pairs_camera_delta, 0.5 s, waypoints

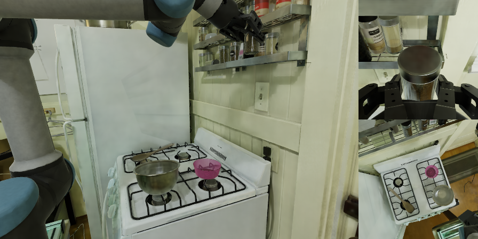R 222 -240 551, 82 39 41, 37 19 -91, 40. Camera 437, -4 -98 -21

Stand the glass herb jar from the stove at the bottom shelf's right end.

position x=+2 y=-4 z=-7 rotation rx=-0.1 ry=-0.4 rz=-0.3 grip=-40
